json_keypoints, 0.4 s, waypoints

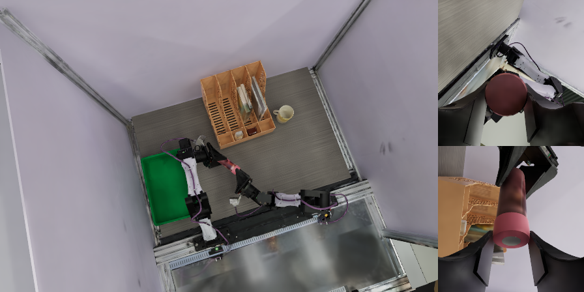R 292 83 181, 83 56 -1, -15 23 96, 44. L 370 136 181, -6 -91 -42, 30 -41 86, 41. Camera 175 221 1534, 19 -6 -98, -30 -95 0
{"right": {"points": [191.9, 15.8, 182.1, 296.3, 75.1, 150.4, 287.0, 89.9, 211.8]}, "left": {"points": [377.6, 245.1, 230.9, 379.1, 123.5, 207.4, 361.0, 148.9, 154.7]}}

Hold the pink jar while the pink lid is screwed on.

{"right": {"points": [199.0, 22.5, 183.1, 299.1, 88.4, 172.0, 296.2, 93.1, 191.2]}, "left": {"points": [377.4, 245.0, 230.6, 372.3, 132.1, 189.0, 366.3, 140.5, 171.8]}}
